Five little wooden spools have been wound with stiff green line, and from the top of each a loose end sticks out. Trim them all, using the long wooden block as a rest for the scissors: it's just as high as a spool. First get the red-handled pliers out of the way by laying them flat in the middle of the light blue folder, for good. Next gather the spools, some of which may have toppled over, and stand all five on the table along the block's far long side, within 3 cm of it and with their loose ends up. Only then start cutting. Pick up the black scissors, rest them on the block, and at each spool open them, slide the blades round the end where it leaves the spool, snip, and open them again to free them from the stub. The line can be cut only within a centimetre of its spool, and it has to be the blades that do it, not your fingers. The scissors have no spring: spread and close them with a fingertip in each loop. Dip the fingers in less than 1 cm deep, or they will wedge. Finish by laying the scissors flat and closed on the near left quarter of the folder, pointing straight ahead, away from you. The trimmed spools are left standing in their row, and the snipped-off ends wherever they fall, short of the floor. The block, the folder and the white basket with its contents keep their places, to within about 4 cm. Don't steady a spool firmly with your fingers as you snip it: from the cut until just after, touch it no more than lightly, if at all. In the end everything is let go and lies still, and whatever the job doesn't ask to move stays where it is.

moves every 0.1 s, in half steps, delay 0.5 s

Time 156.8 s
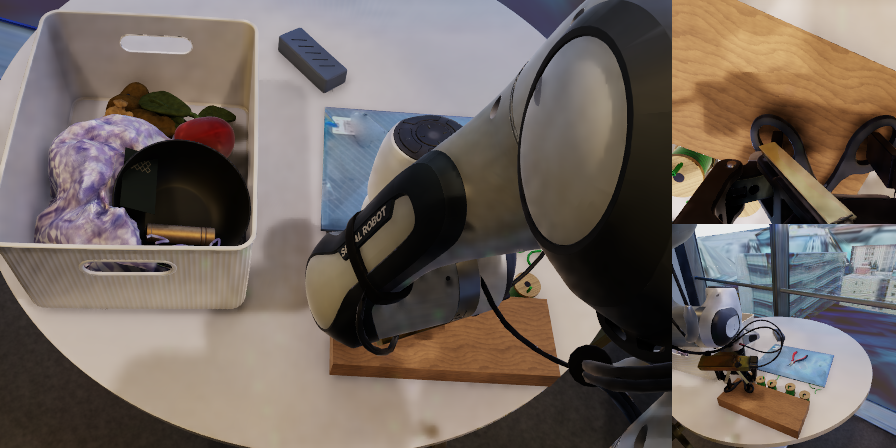C556 R535705350500600500407500463056e548546289

R500496496500500500460
R500498496499502502467
R500498496499502502468
R499498497499502502468
R501498498500500500468
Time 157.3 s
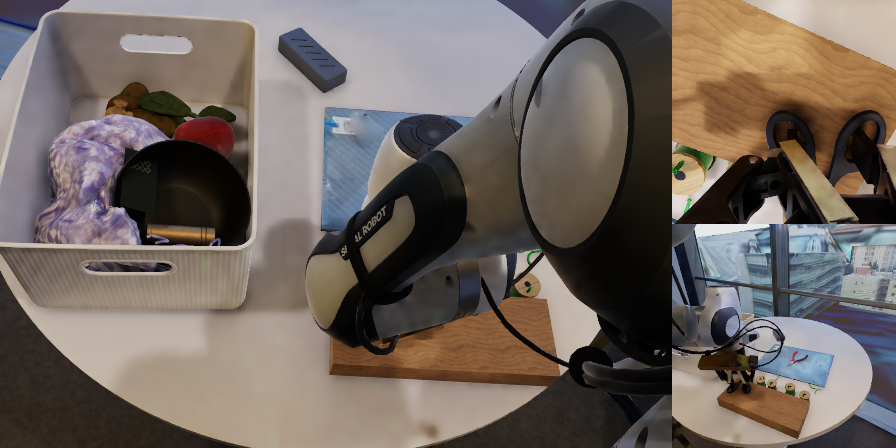C556 R535705350500600500407500463034e548545288

hold
hold
hold
hold
hold
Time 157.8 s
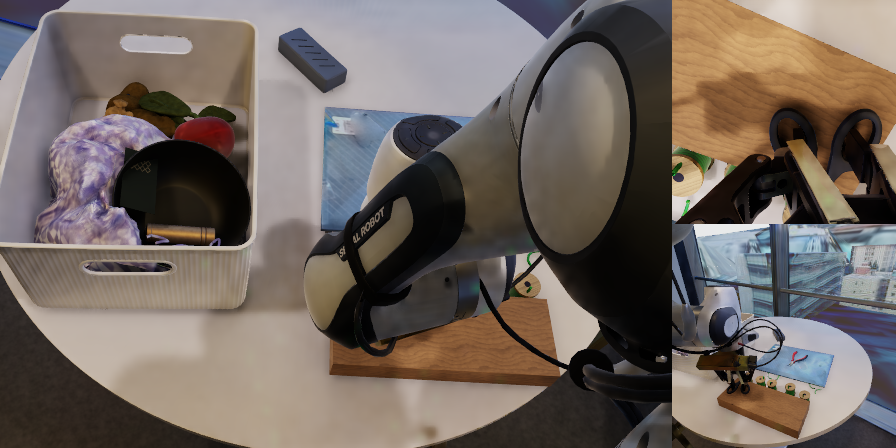C556 R534705349500600500407500464033e548545288

hold
hold
hold
R499508502500500500514
R499514502500500500506
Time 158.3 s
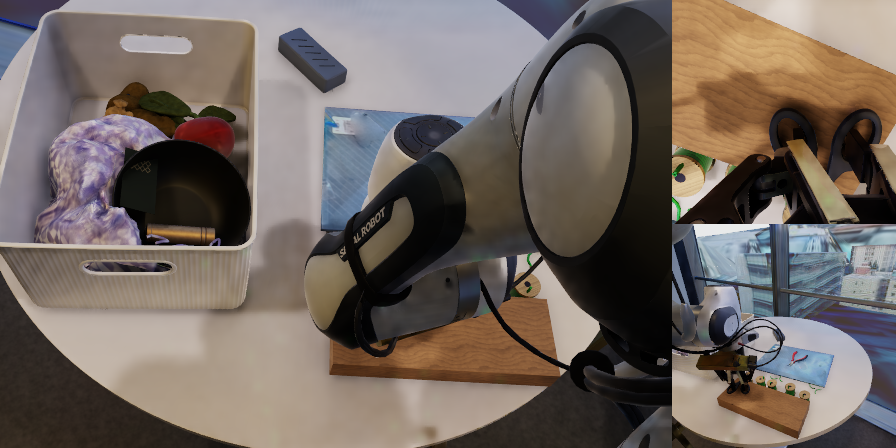C556 R535704349500600500407500464033e548545287

R499518502500500500506
R499522502
R499526502500500500507
R499528502500500500507
R496528505500502500512
R493528506501502503507
